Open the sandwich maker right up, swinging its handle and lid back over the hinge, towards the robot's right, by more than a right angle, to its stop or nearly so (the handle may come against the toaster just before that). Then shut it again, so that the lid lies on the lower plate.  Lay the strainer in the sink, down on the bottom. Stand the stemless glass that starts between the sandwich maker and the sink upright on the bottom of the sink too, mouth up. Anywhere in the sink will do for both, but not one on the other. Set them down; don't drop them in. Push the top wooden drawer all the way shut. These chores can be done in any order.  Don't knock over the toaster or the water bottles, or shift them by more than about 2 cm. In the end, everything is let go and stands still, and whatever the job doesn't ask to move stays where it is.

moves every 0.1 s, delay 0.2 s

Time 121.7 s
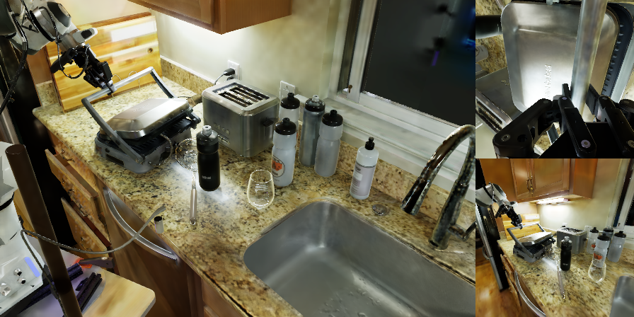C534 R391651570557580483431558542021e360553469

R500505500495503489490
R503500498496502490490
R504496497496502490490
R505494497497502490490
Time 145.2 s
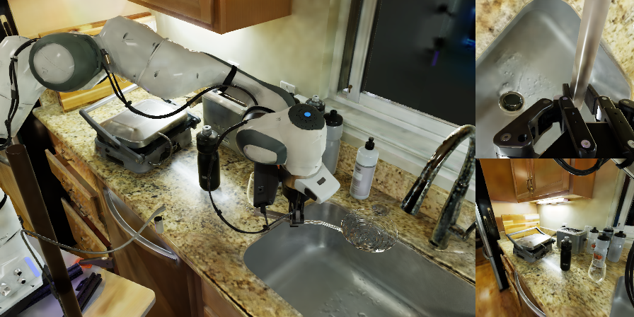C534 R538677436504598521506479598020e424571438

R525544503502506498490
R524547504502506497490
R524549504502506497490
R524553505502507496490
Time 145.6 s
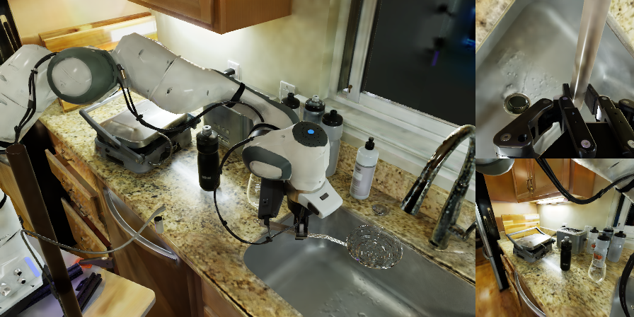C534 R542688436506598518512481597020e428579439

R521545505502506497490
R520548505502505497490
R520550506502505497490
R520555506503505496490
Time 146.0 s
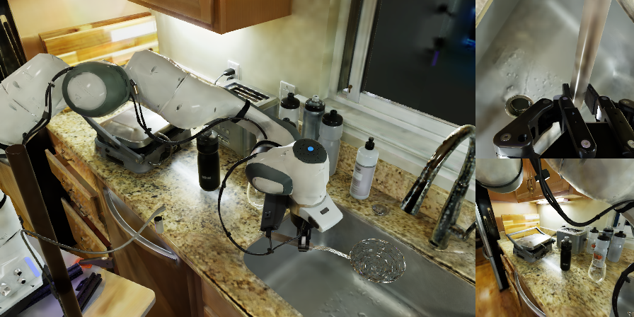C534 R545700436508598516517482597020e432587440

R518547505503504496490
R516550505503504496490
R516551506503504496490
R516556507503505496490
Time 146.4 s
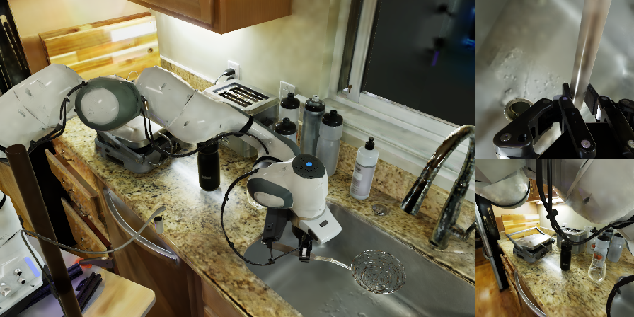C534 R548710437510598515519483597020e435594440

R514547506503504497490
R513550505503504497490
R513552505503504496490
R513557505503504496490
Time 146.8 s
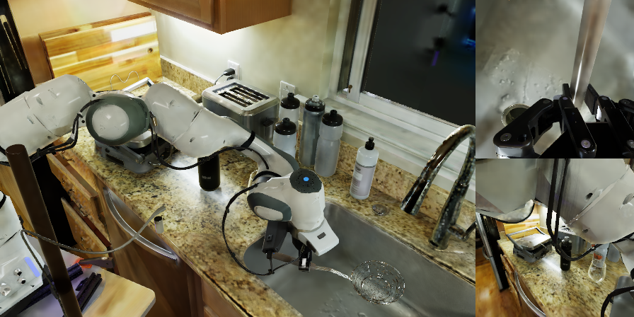C534 R549722438512598514522483596020e437603440

R512549504503503496490
R510552503503503496490
R510553503504503496490
R509555503504504496490
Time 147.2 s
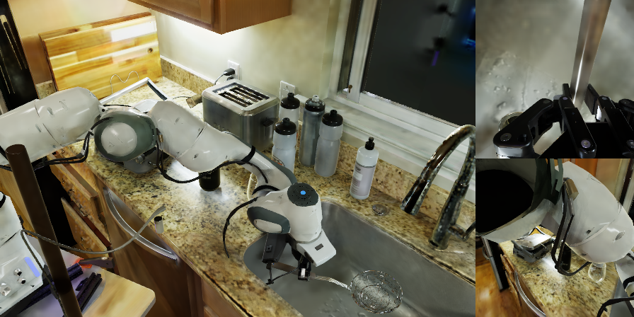C534 R551734439514598513523484596020e438613440

R508549502504503497490
R507546501504503497490
R506541500504503497490
R506537500504502497490
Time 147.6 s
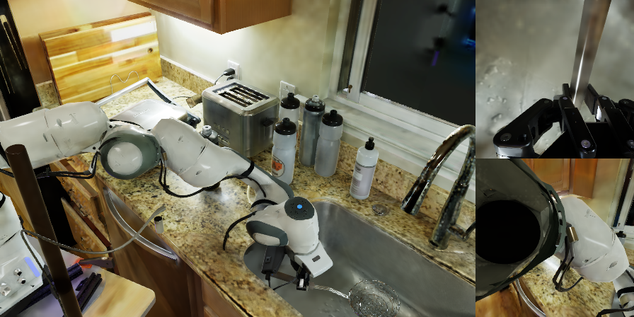C534 R551745440516598513524484596020e439623438

R505534500504502497490
R504527499504502498490
R504525499504502498490
R503523499504502498490
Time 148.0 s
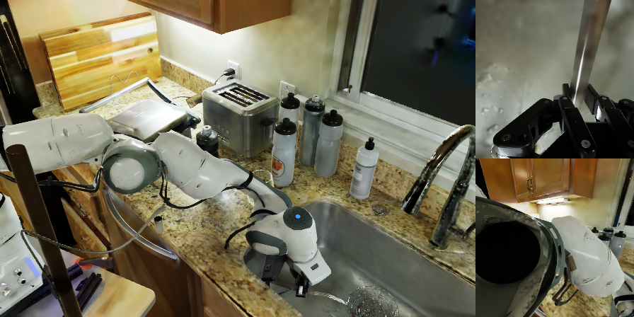C534 R552752440517598513524483596020e438631437

R502523499504502498490
R500524498504502499490
R499525498503502499490
R498525498503502499490
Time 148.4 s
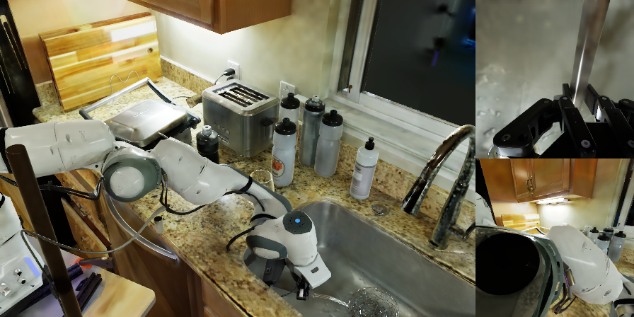C534 R553754440518598513524483596020e438634435

R498523497503502499490
R498520497503502499490
R498517497503502499490
R498515497503502499490
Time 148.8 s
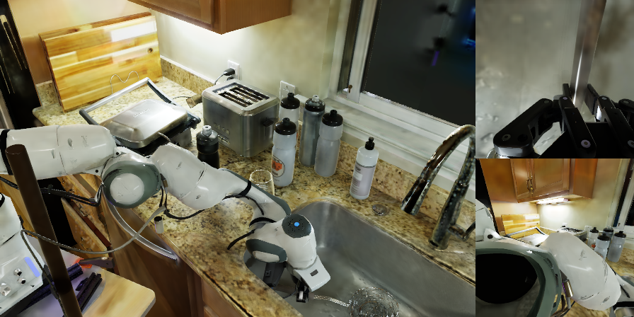C534 R553757441518597514524482595020e438637435

R498514497503502500490
R498514497503502500490
R498513496
R498511497
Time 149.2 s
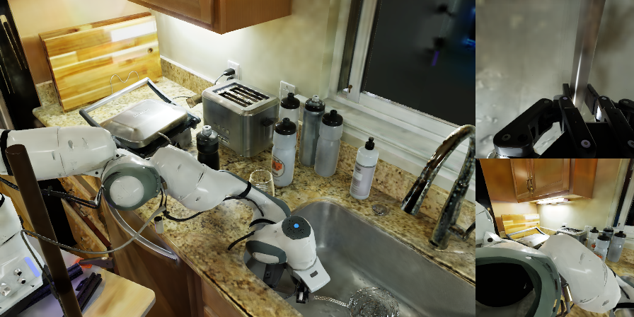C534 R553758441518597515524481595020e437639434

R499506498
Re501498497
R501498502
R500497502
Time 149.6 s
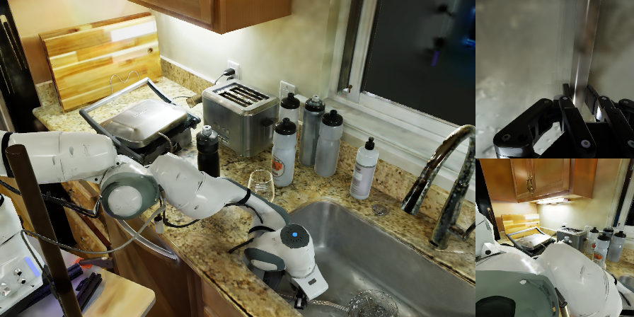C534 R552761439519597516526480595020e437642431

R500496501
R500497500
R499497500
R499497500
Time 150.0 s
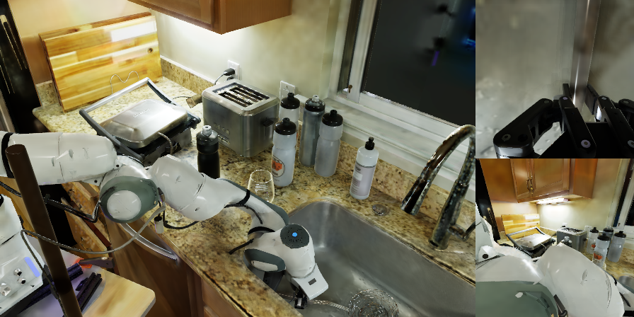C534 R553761440519597516525479595020e437642431

R499497500
R498498499
R498499499
R497500498
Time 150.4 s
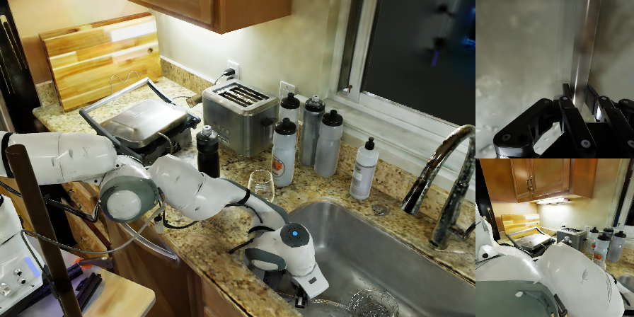C534 R553760440519597516525479595020e437642431

R497501499
R497500499
hold
hold
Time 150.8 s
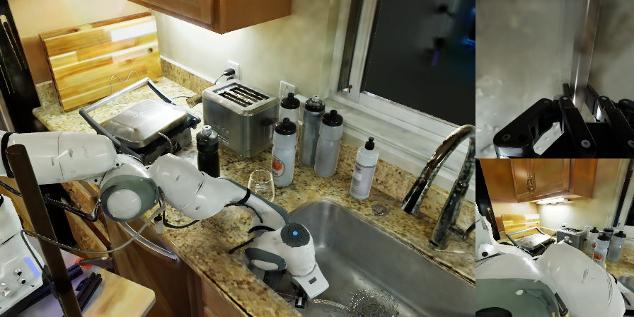C534 R553760440519597516526480594020e437641431

hold
hold
hold
hold
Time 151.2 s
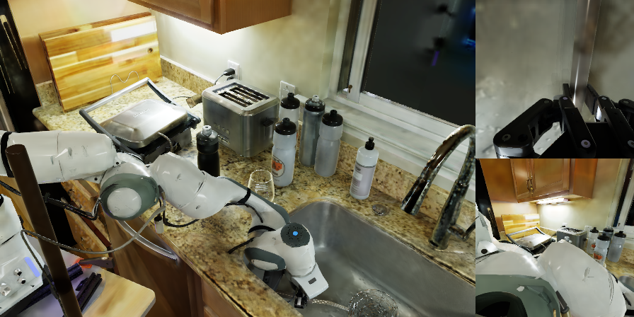C534 R552760440518597516526479594020e437640431

hold
R500500501499499499540
R500500501499499499540
R500499500500499500540
R499499500500499500540
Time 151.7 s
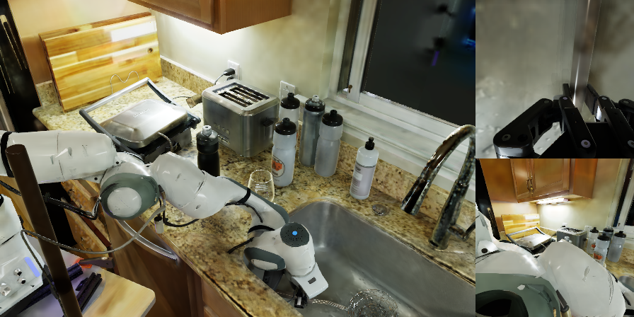C534 R553760440519597516526480594034e437640432

R499490499500499501540
R500480500500500501535
R502459502501500502526
R504442504501500503516
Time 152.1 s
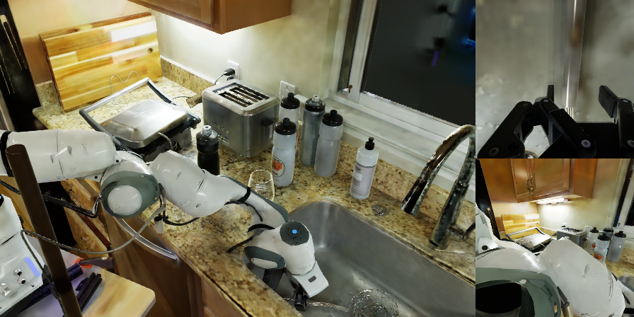C534 R553758440519597515525480595066e438637432

R503430506502501506507
R500425506503501509500
R497425507503502512500
R496427507503503515500
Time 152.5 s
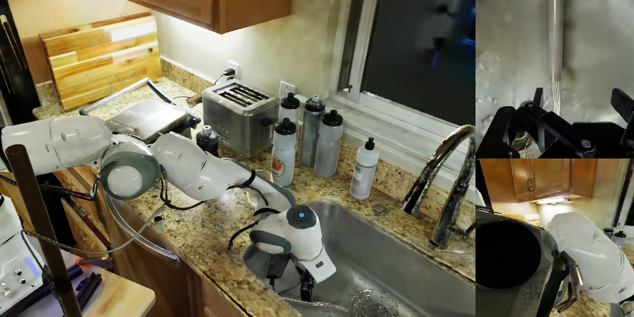C534 R557737443516597518525478594082e440623434

R491432513502505515500e500467496
R488436519500506514500
R481441527498507511500
R475445532497508509500
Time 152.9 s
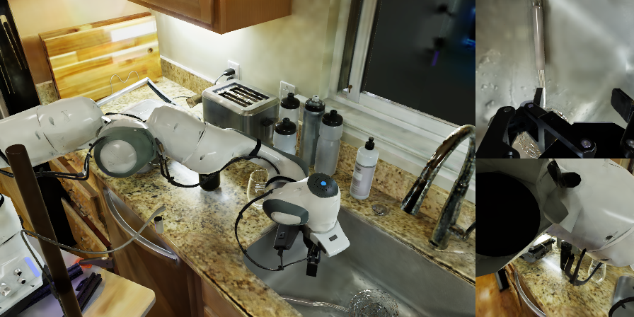C534 R555718446505598520528479594082e439611435

R466449536495508506500
R459450536493508505500
R455450534492508503500
R455449531491508502500
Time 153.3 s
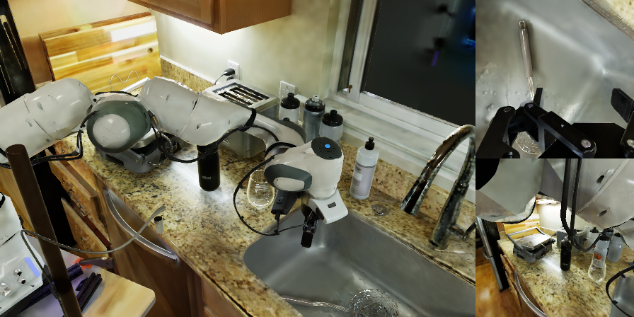C534 R548700459500599517534484593082e434595442

R456448529492508501500
R458447527492508500500
R460446527493508499500
R463446527493508499500
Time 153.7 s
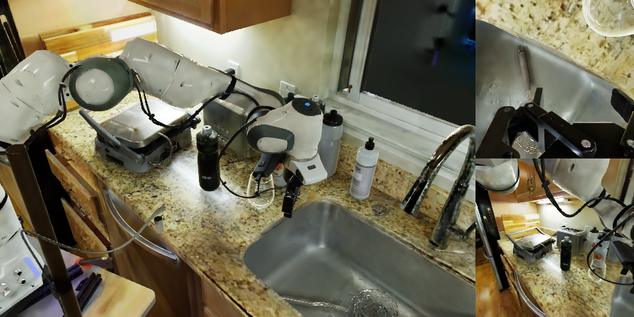C534 R537687470499599510537491592082e425581450

R464447529493508499500
R464448531494508499500
R471466524495507500500
R480483515496507500500
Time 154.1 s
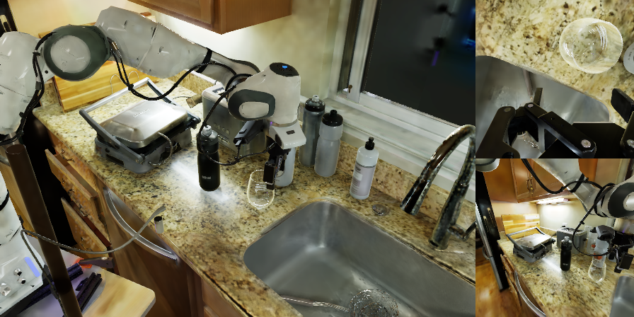C534 R524670482500600504541496591082e414568454

R489497506497506500500
R497504500497506500500
R502504500497505499500
R505502502497505498500
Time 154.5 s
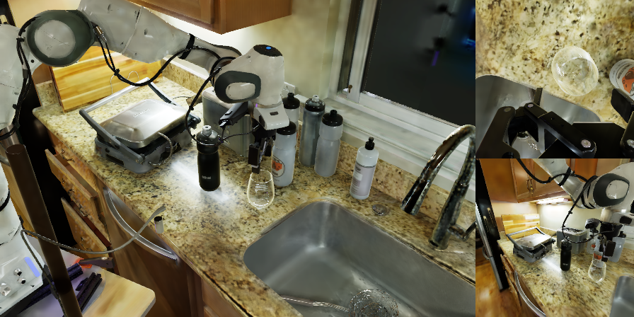C534 R517669486498600502542499591082e409564456

R506501505497504498500
R507501506498504497500
R509500505498504497500
R511498503498504497500
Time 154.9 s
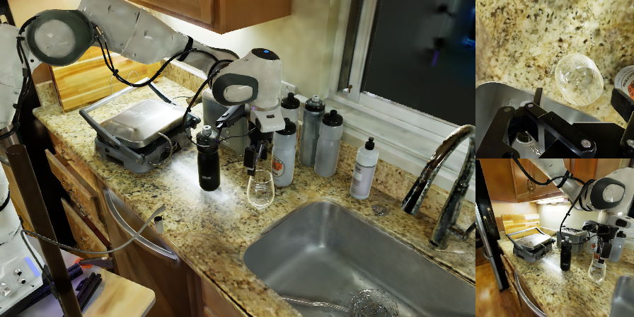C534 R515671487497600501543500590082e408564456

R513497501498504497500
R514496501498504496500
R514496500498504496500
R514496500498504497500
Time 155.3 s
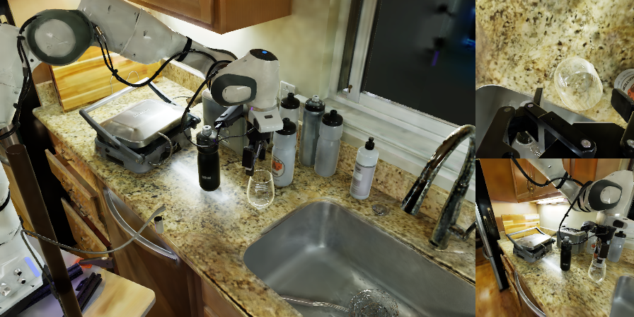C534 R514672487497600501543500590082e408564457

R512496501499503497500
R510497502499502498500
R508499502
R506501502
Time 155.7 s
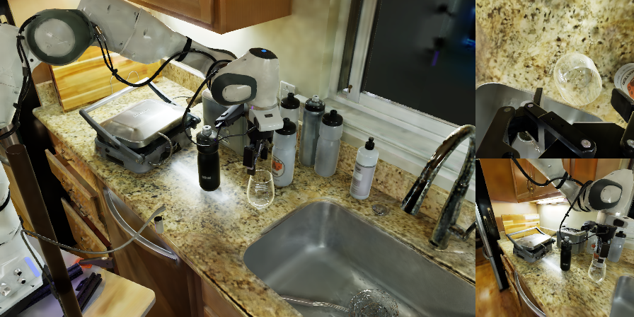C534 R517670487500600500546500589082e408564457

R504502501
R502503500
hold
hold
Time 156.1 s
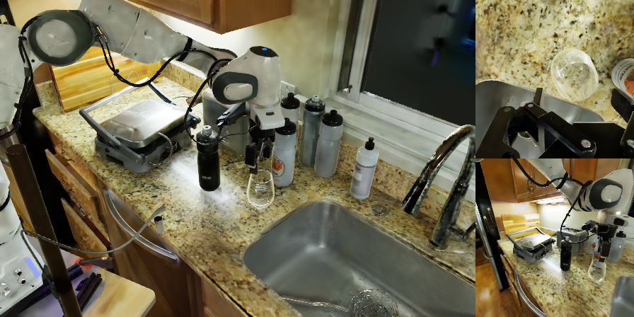C534 R518671488501600500546500589082e408565457

hold
R499498500
R498498500
R498499500
R497499500
R497499500
R498499500
hold
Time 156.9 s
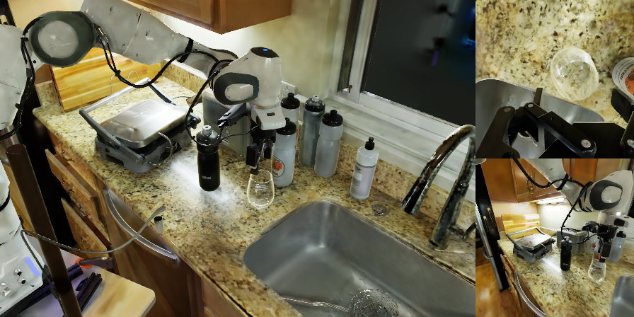C534 R518671488500600499546501589082e409565458

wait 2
R501510502
R503520504
R504527505
R505526506
R506525506
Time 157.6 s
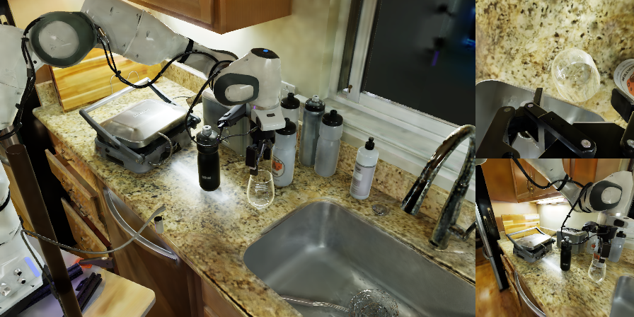C534 R517673487499600498546502589082e409566458

R508523506
R508521506502500498500
R508519505503500498500
R508517505503500498500
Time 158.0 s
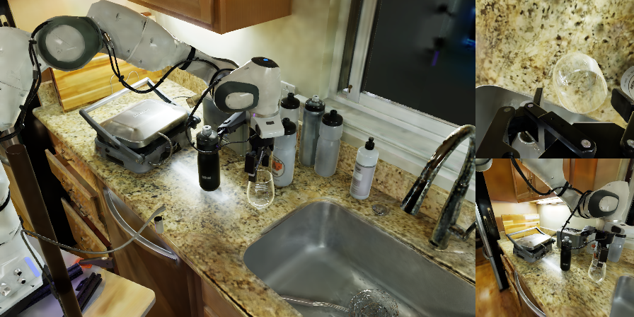C534 R517679488498600497546503589082e410569460

R508516505503500498500
R507516504503500498500
R507516504503500499500
R507514504503500499500
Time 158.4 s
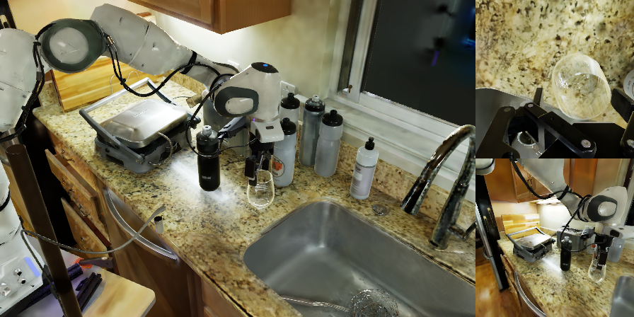C534 R517682488499600497547503588082e411570461

R507511504503500498500
R508509505503499498500
R507507505503499498500
R507507505503499498500
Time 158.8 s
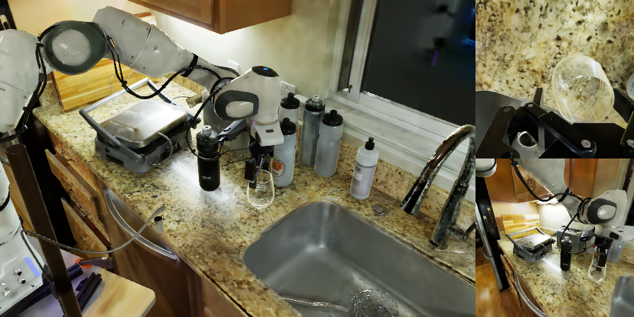C534 R517684488498600497547503588082e412571461

R507506504503499498500
R506506503
R504504501
R502502501
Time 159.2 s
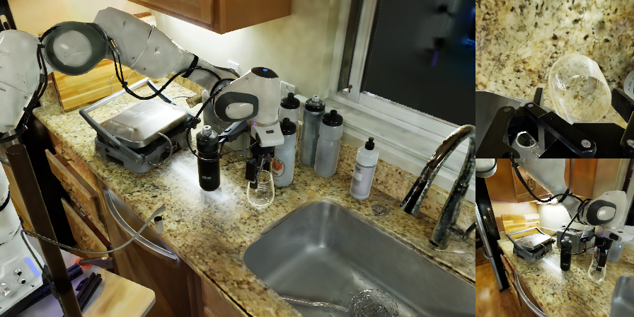C534 R518685489500600499547501588082e412571461

hold
hold
hold
hold
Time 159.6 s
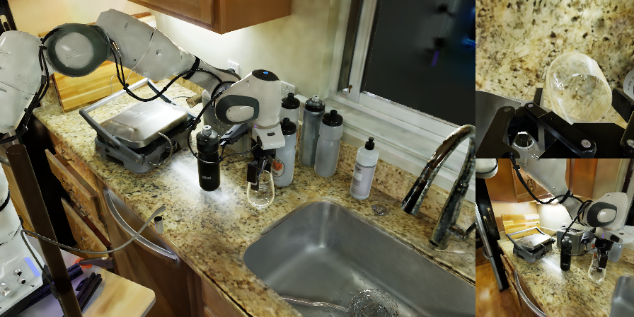C534 R519686489500600500546500589082e413572461

hold
hold
R499500499500500501460
R499500499500500501460
R499500499500500501460
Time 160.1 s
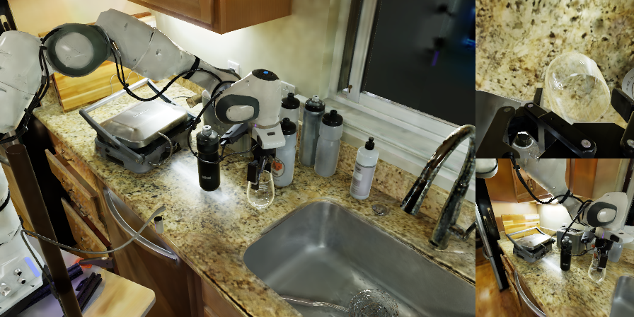C534 R519686489500600500546500589079e413572461

R499500499500500501460
R499500499500500501460
R499500499500500501460
hold
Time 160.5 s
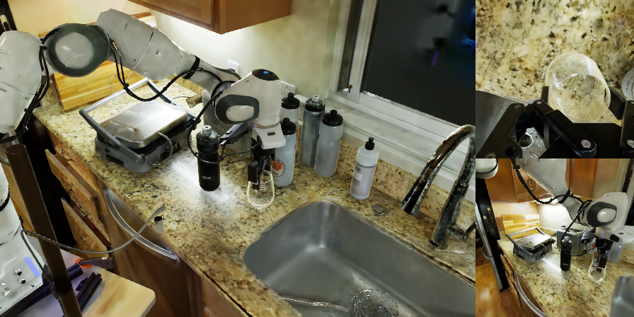C534 R519686489500600500546500589069e413572461

hold
hold
hold
R501488499499501500490
R503477496
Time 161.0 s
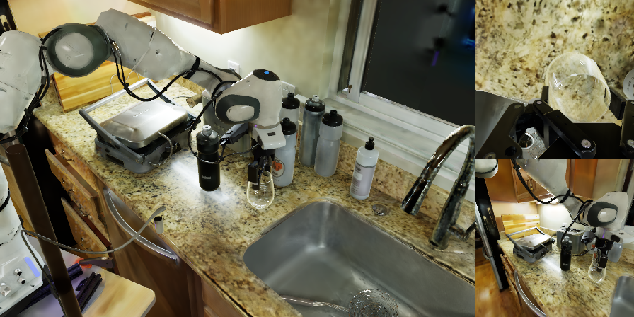C534 R519686489499600500546500589069e413572460

R508474489499503499490
R510475483499504499490
R510479480499504499490
R508483481499504499490
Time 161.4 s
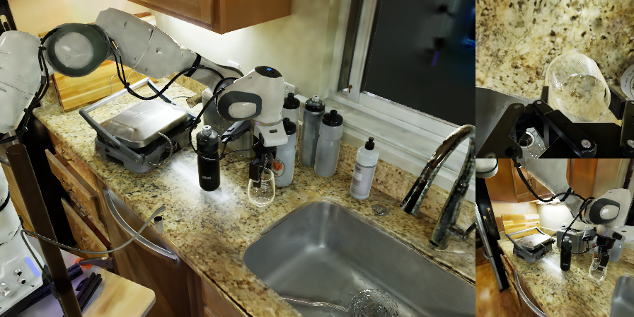C534 R521682486499600500547500588069e414572459

R506485484499504499490
R504487488499503499490
R503487490499503499490
R502487491499503499490
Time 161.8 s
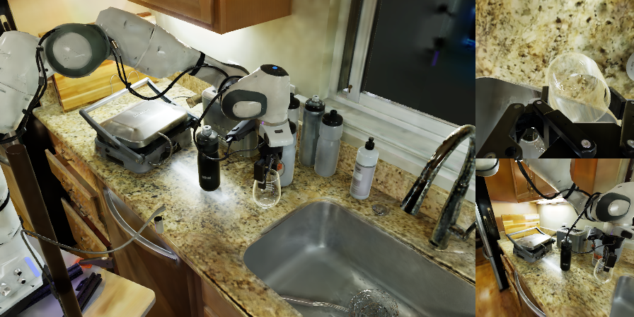C534 R524680482499600500550500587069e414571458

R502487491499503499490
R502487491499503499490
R501488493
R500489495
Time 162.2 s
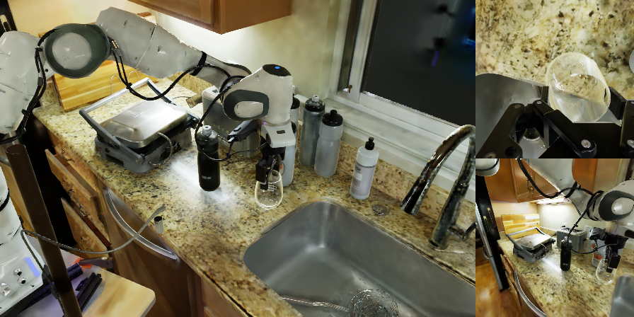C534 R525679480500600500551500586069e415571457

R499490497
R498490498
R498491498
R497493498
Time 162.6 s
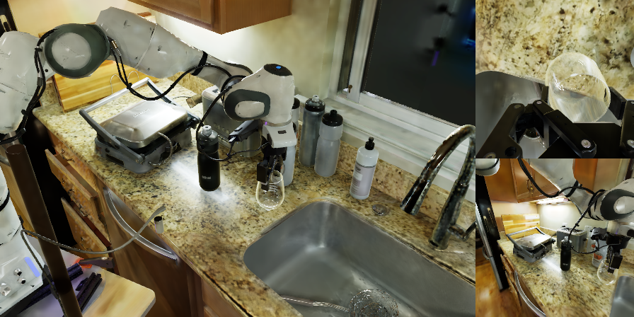C534 R526678479500600500551500586069e415571457

R497496498
R497500499
R496502499
R497503499
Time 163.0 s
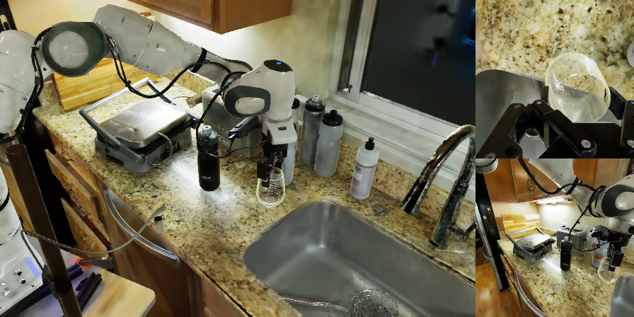C534 R526676479500600500552500585069e414570457

R497502499
hold
hold
hold
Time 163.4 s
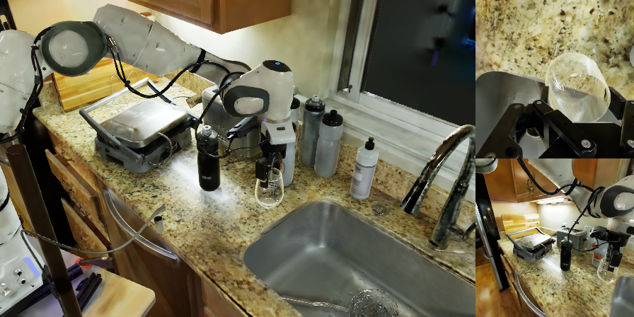C534 R524676479500600499552501585069e414570457

R502499500
R502500501
R502500501
R502501501
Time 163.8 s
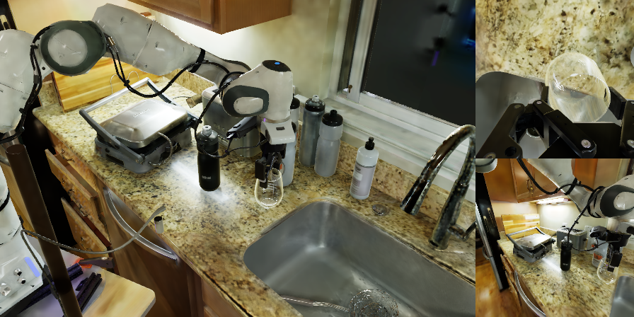C534 R525676479500600499552501585069e414570457

hold
hold
hold
R508504488500502500490
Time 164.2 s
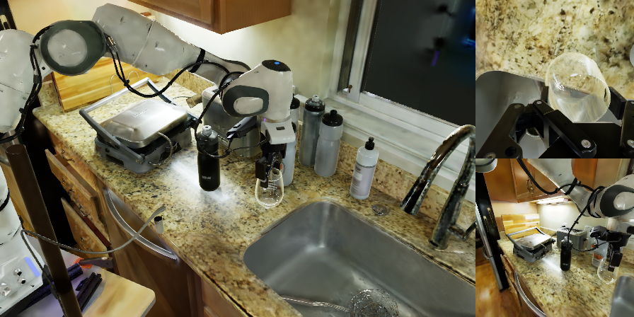C534 R525676479500600499553501585069e414570456

R515507475500505499490
R522510463500507499490
R520510468500506500490
R522515468501507500490
R524518469501508500490
R527521468501509499490
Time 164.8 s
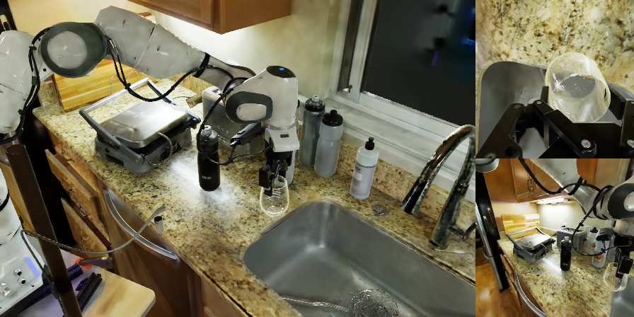C534 R529678467501600498558501581069e417571454

R524517477501507499490
R525520476501507500490
R525523476502508500490
R527527471502510500490
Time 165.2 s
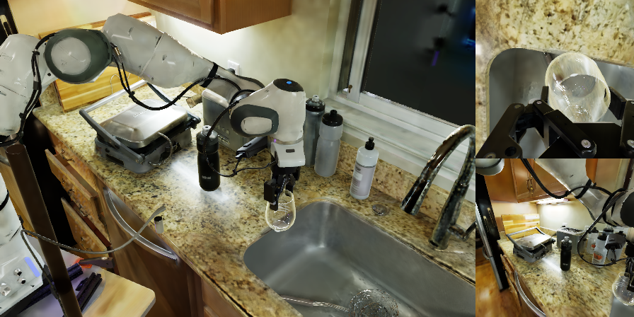C534 R532682458501600497563502577069e420573452

R523523478502508500490
R523526476502507500490
R523528476502508500490
R524532473502509500490
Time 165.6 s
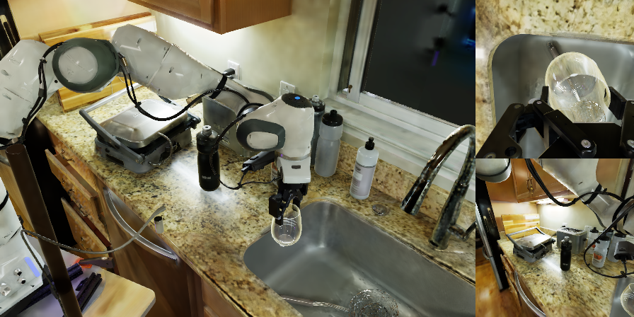C534 R536688448500600497570502572069e424578449

R521527480502507500490
R521530479502507499490
R521533479502507499490
R521537476503508500490
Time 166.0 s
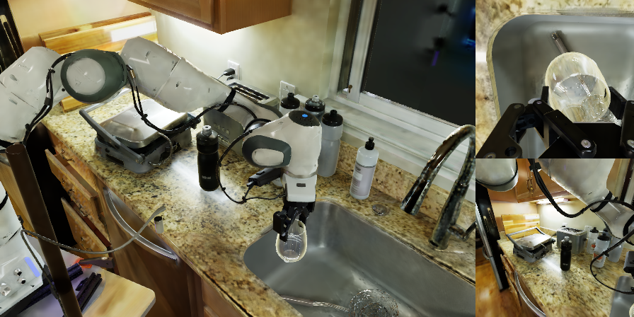C534 R539695440500600497575502567069e428584447

R519531483503506500490
R519534483503506500490
R519538484503506500490
R519543483504506500490
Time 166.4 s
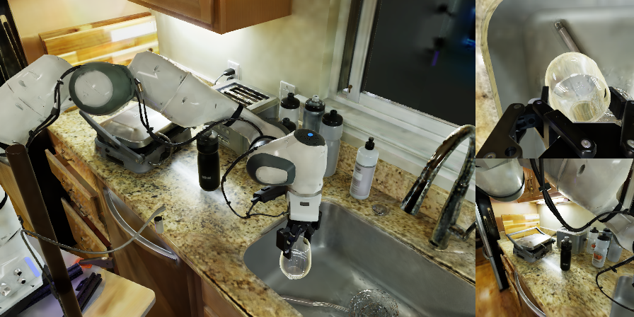C534 R541703432500600496579503562069e432590444

R517536488504505500490
R516541489504504499490
R516544490503504499490
R515549490503505499490
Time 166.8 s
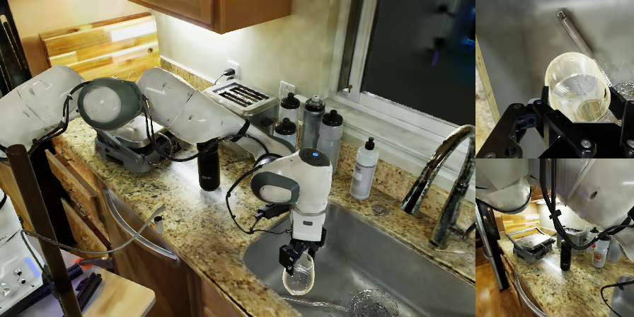C534 R543712426499600497581502558069e435597441

R514540494503504500490
R513544495504503500490
R513547497504503499490
R513550497504503499490
